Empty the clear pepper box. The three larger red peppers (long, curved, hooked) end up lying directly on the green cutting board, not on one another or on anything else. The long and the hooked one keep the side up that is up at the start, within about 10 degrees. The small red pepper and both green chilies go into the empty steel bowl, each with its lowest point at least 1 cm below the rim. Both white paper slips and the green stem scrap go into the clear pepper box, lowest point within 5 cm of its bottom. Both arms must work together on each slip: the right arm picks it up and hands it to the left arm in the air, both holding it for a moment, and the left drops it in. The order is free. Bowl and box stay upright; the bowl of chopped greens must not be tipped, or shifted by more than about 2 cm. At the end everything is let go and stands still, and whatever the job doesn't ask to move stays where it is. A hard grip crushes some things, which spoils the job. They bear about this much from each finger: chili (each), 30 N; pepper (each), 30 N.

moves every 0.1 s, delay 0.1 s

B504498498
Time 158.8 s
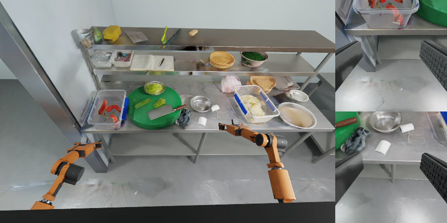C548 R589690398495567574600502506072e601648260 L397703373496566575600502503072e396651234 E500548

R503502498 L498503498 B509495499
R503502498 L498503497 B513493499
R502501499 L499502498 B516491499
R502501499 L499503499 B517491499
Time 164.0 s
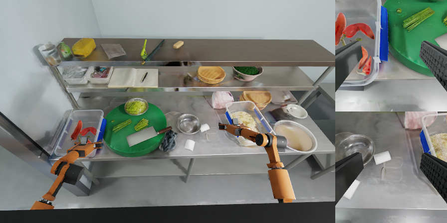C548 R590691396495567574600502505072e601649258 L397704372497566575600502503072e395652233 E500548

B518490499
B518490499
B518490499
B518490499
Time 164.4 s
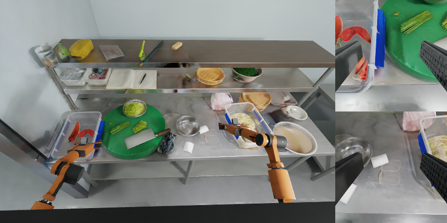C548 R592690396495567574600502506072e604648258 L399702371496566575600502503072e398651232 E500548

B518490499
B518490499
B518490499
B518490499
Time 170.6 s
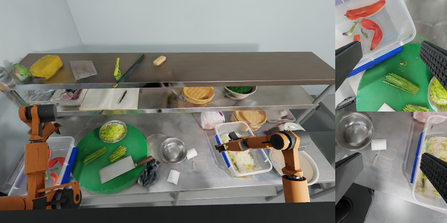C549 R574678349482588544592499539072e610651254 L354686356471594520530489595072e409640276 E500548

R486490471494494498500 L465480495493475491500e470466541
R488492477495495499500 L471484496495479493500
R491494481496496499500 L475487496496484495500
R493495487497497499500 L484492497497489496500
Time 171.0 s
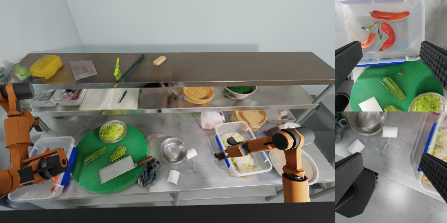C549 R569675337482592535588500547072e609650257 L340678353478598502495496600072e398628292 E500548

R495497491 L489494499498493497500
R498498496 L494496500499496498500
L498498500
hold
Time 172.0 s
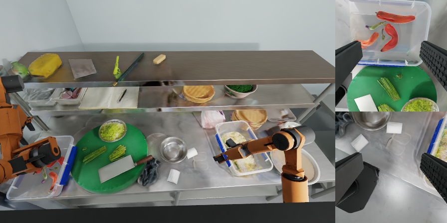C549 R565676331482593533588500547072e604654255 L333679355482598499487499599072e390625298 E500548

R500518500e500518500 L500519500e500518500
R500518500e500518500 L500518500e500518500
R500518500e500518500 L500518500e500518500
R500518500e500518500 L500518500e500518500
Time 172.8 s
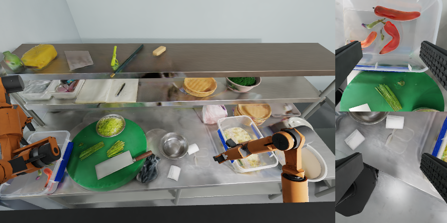C548 R564671335482593533587500549072e604648259 L333674356482598498486499599072e390620299 E500548

R500518500e500518500 L500518500e500518500
R500518500e500518500 L500518500e500518500
R500518500e500518500 L500518500e500518500
R500518500e500518500 L500518500e500518500
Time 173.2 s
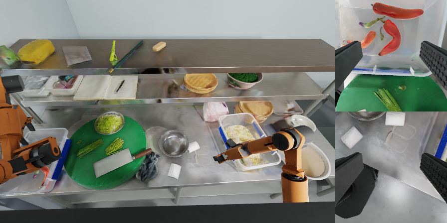C549 R565671335481593533587500549072e605648259 L334674354482598498485499599072e391620298 E500548

R500518500e500518500 L500518500e500518500
R500518500e500518500 L500518500e500518500
R500518500e500518500 L500518500e500518500
R500519500e500518500 L500518500e500518500
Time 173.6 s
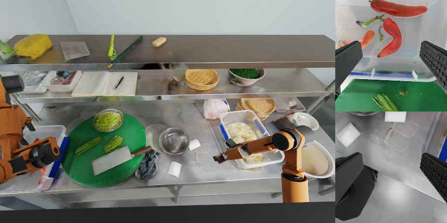C549 R565674334482593533588500548072e605650258 L334677356482598498486499599072e391622299 E500548

R500512500e500512500 L500512500e500512500
R500506500e500506500 L500506500e500506500
R500503500e500503501 L500503500e500503500
R500503500e500504501 L500503500e500504500
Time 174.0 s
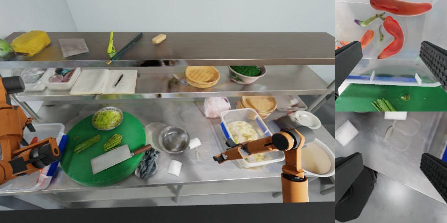C547 R566667340481593533587500549072e607644264 L335671358483598498485499599072e392616302 E500548

R500503500e500505502 L500503500e500505501
R500503500e499506503 L500503500e500505501
R500503500e500505501 L500503500e500504501
R500503500e500503501 L499502500e500503500
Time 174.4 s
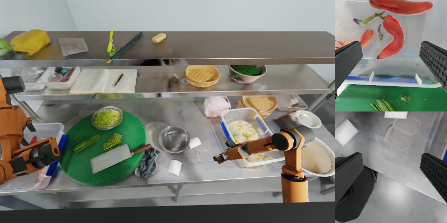C548 R564673335482593533588500548072e604650259 L334677356483598498486499599072e390622299 E500548

R500503500e500504501 L500503500e500504501
R500503500e499505502 L500503500e500505501
R500503500e499506503 L500503500e500505501
R500503500e500506504 L500503500e500506501
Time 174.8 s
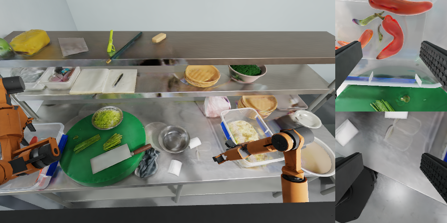C548 R564674335482593533588500548072e604651258 L334677356483598498486499599072e390622299 E500548

R500503501e500505502 L500504500e500505501
R500503500e500503501 L499503500e500503500
R500503500e500504501 L500503500e500504501
R500503500e500505502 L500503500e500505501
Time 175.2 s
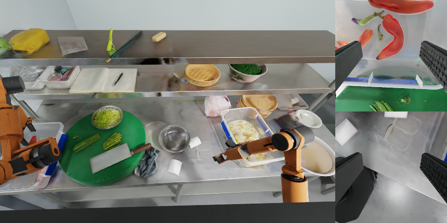C548 R564673335482593533588500548072e604650258 L334677356483598498486499599072e390622299 E500548

R500503500e500506503 L500503500e500505501
R500503500e500505501 L500503500e500504501
R500503500e499503501 L500502500e500503500
R500503500e500504501 L500503500e500503501
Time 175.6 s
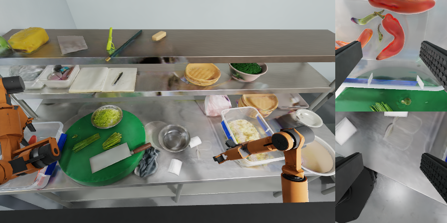C548 R566670337482593533588500547072e606647260 L336673360483599498487499599072e392619303 E500548

Re500503502 Le500503501
Re499503503 Le500503501
Re499503504 Le500503501
Re500503503 Le500503501
Re500503503 Le500503501
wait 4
L499519505500501501483
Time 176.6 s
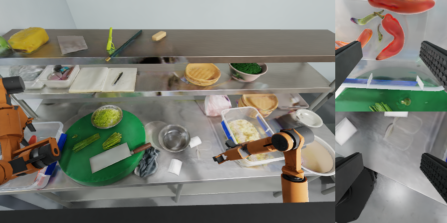C548 R566670337482593533588500547072e606647260 L336674360483598499487499599072e392619302 E500548

L499538511499501501483
L498551511499501500487
L497555511
L495549505
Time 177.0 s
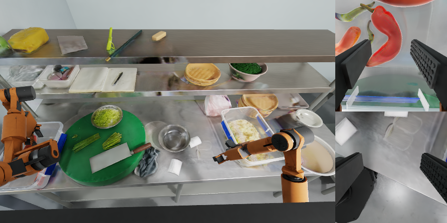C548 R566670337482592533588500547072e606647260 L335690364482598498488499599053e391620301 E500548

L493541501
L494531499
L496523499
L497516500
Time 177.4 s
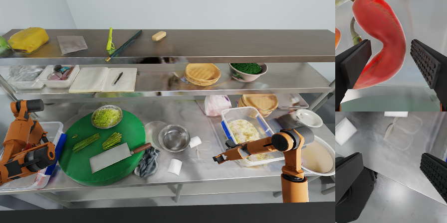C548 R566670337482592533588500547072e606647260 L333706365483598498488500599053e388620300 E500548

L497512500
L498506500
hold
hold
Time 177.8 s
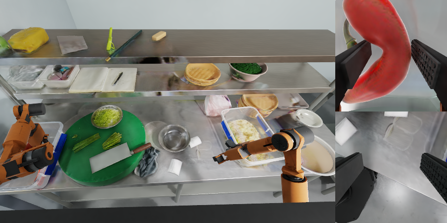C548 R566670337482592533588500547072e606647260 L332711364483598498488500599053e386620300 E500548

hold
L500500500500501500495
L501500500500501500495
L500501500500500500491
L500501500500500500491
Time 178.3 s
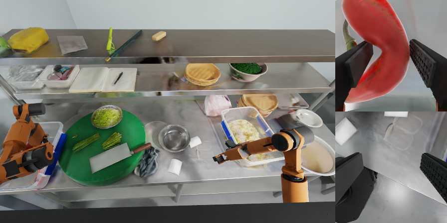C548 R566670337482592533588500547072e606647260 L332710364482598498488500599048e386620300 E500548

L500500500500500500491
L500500501500500500491
L500501500500500500491
L500501500500500500491
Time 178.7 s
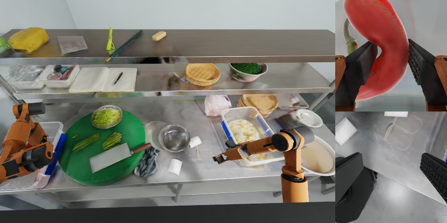C548 R566670337482592533588500547072e606647260 L332710365482598498488500599036e386619301 E500548

L500501500500500500491
L500501500500500500491
L500500500500500500491
L500500500500500500495
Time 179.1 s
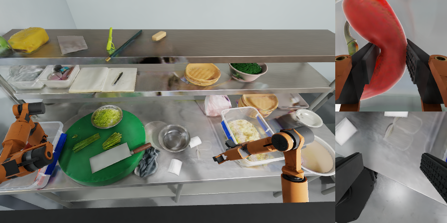C548 R566670337482592533588500547072e606647260 L332710365482598498488500599031e386619300 E500548

L500501500500500500495
L501490500500500500495
L501479500500500500505
L504465500
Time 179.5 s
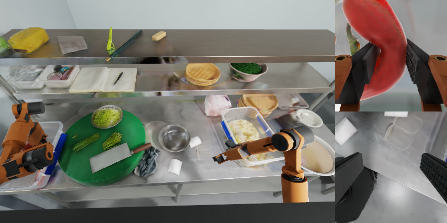C548 R566670337482592533588500547072e606647260 L332707365482598498488500599031e387620300 E500548

L507454501500501500500
L517447503500503500500
L525444504500505500500
L538451506500508500500
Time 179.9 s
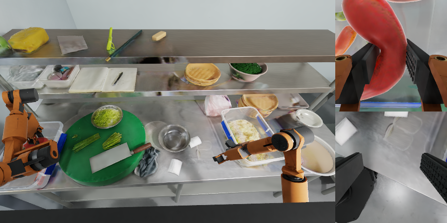C548 R566670337482592533588500547072e606647260 L337688365483598499491500600031e392620302 E500548

L547459507500510500500
L556473508500512500500
L561484509500514500500
L564494509500515499500
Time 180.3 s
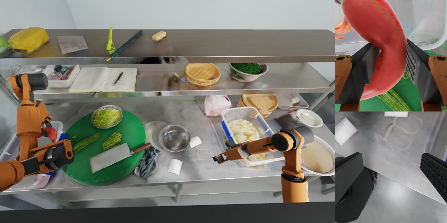C548 R566670337482593533588500547072e606647260 L358672369482598502507499600031e404620304 E500548

L564501509500515499500
L565505509500515500500
L564506509500515500500e521508491
L564507508500515500500e515507492
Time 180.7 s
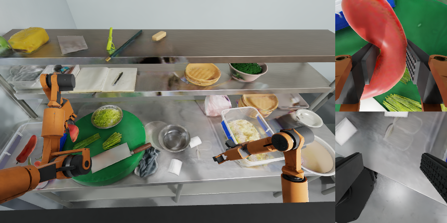C548 R566670337482593533588500547072e606647259 L388672374483598507532499595031e419622301 E500548

L563507507499515500500
L564507508499515500500
L564507509500515500500
L565506509500515500500e509498501
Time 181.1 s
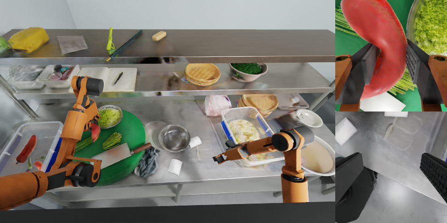C548 R566670337482593533588500547072e606647260 L411675377485598509550500587031e426623299 E500548

L564506508500515500500e503496505
L562506508500516500500
L563506509500515500500
L562508509500514500500
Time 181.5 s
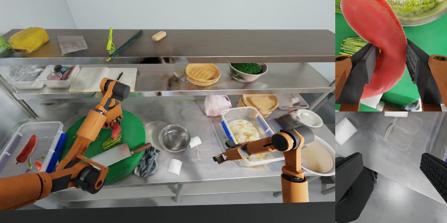C548 R566670337482593533588500547072e606647259 L438678381487598512568500574031e431621301 E500548

L559509509500514500500e509483514
L543519506500510500500e497489513
L524529504500506500500
L510528501
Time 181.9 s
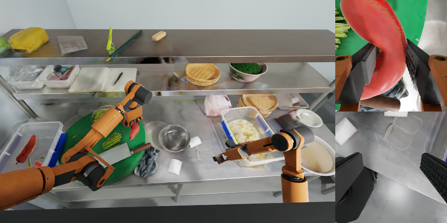C548 R566670337482593533588500547072e606647260 L460684385490598515579499561031e435615305 E500548

L503523500
L500516500e487499507
L499511500e484498509
L497505501
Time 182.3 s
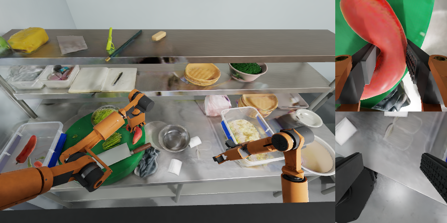C548 R566670337482593533588500547072e606647260 L462693385491599514580499560031e433615305 E500548

hold
hold
hold
L499500500500500500523
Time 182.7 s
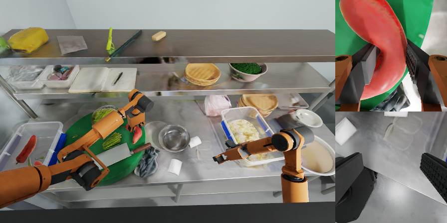C548 R566670337482593533588500547072e606647260 L462693385491599514580499560031e432615307 E500548

L499500500500500500523
L500501500500500500517
hold
hold
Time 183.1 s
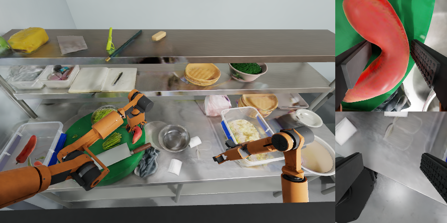C548 R566670337482593533588500547072e606647260 L462693385490599514580499560052e432615306 E500548

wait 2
L501490498
L502480497
L500467495499501500500
L498457494499503500500e485494510
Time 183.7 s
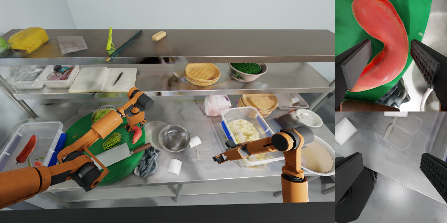C548 R566670337482593533588500547072e606647259 L462688384490599514580500560052e430615307 E500548

L476463494499510500500e463500511
L453472494497516500500
L439487495496518500500
L437497497497520500500
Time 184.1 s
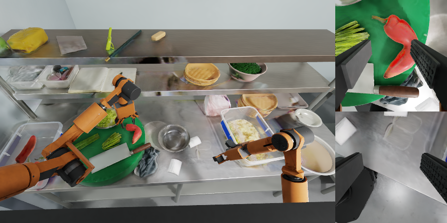C548 R566670337482593533588500547072e606647260 L449673382493599513590501544052e416615309 E500548

L434501496497520500500
L435501496496520500500
L435501496496519500500
L435500497496519500500
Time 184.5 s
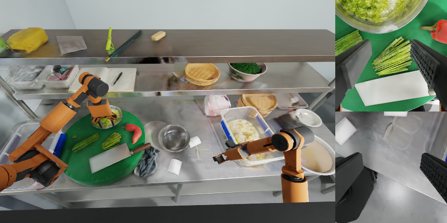C548 R566670337482593533588500547072e606647260 L422673380496599509599503513052e393616307 E500548

L435500497496519499500
L435500497496519499500
L439500497497518500500
L444500497497517500500
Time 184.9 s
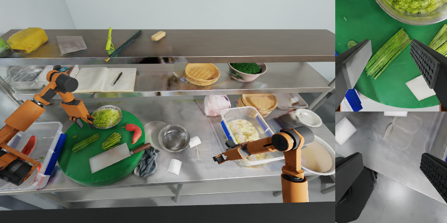C548 R566670337482593533588500547072e606647260 L396673378499600504598502482052e373611304 E500548

L454500498497513500500
L462499499498510500500
L477503499499507500500
L489506499499503500500
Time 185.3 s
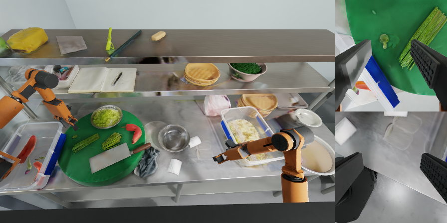C548 R566670337482593533588500547072e606647260 L378673377499600501593501464052e363606303 E500548

L495505499
L499502500
hold
hold
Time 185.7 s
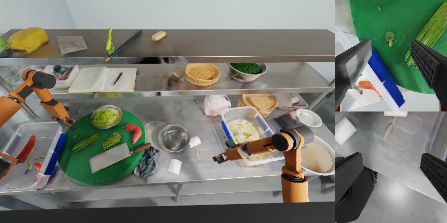C548 R566670337482593533588500547072e606647260 L376675376499600500593501462052e362605302 E500548

L499515500501495500485
L497530499501489500485
L498536498500492500490
L500535499
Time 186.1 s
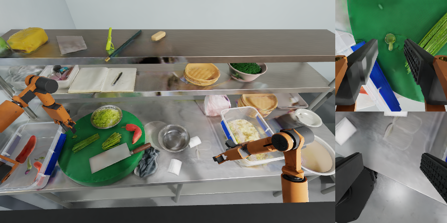C548 R566670337482593533588500547072e606647260 L375682377500600501596501470035e363608301 E500548

L500527499
L500520499
L500514500
L500510500
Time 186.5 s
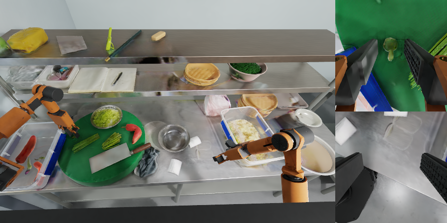C548 R566670337482593533588500547072e606647260 L375692377500600501596500472036e365611300 E500548

L500505500
L500502500
hold
hold
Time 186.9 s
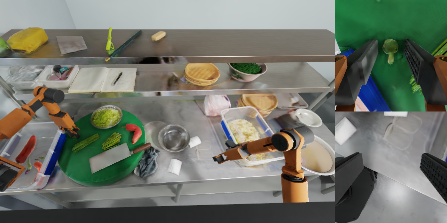C548 R566670337482593533588500547072e606647260 L375694377500600501596500472036e365611299 E500548

hold
L501501500500500500495
L500501500500500500495
L500500500500500500491
L500500500500500500491
L500501500500500500491
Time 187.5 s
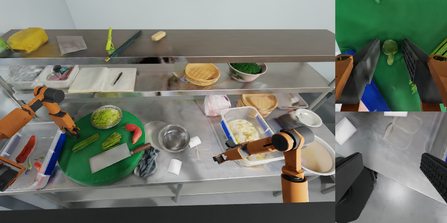C548 R566670337482593533588500547072e606647260 L375694377500600502596500472028e366611300 E500548

L500501500500500500491
L500501500499500500491
L500501499499500500491
L500501500500500500492
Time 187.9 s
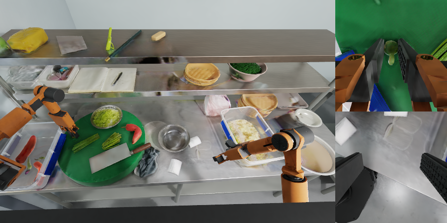C548 R566670337482593533588500547072e606647260 L375693377500600501596500472018e366611300 E500548

L500501499500500500495
L500501499500500500495
L500490500500500500505
L500479500
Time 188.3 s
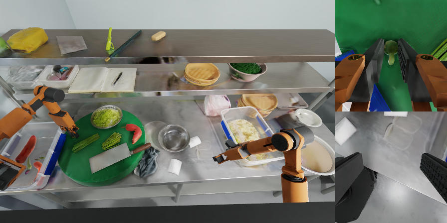C548 R566670337482593533588500547072e606647260 L375693377500600501596500472018e365611300 E500548

L495464500501497500500
L491453500502495500500
L471461498505483500500
L453473496508472501500
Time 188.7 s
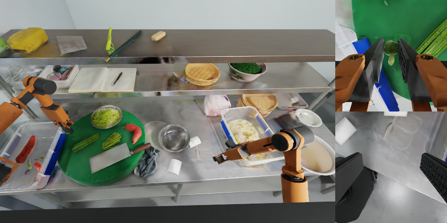C548 R566670337482592533588500547072e606647259 L372678376500600503598501479018e361609298 E500548

L443496494508468502500
L442514494509467501500
L447534494508471501500
L452545496507474501500
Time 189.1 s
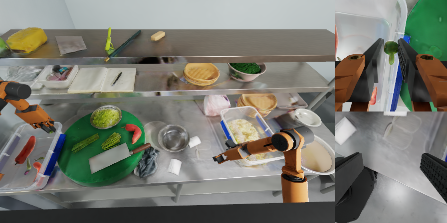C548 R566670337482592533588500547072e606647260 L346680374493598516595501532018e354613287 E500548

L468551497504482500500
L481552499502490500500
L490544501501495500500
L496537501e513509502
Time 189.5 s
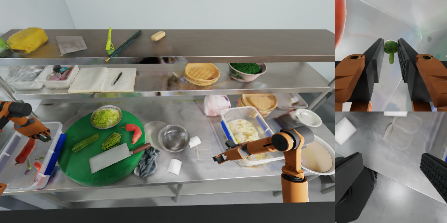C548 R566670337482592533588500547072e606647260 L337698373490598518587500549018e355619282 E500548

L499526502e511507503
L501517502
L500507501
L500502500
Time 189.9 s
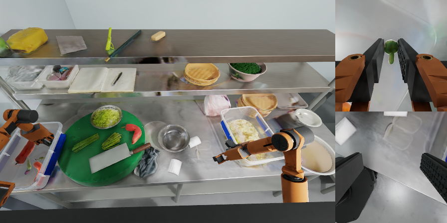C548 R566670337482592533588500547072e606647260 L336709373490598518587500550018e359621283 E500548

hold
hold
L500500501500500500516
L500500500500500500516
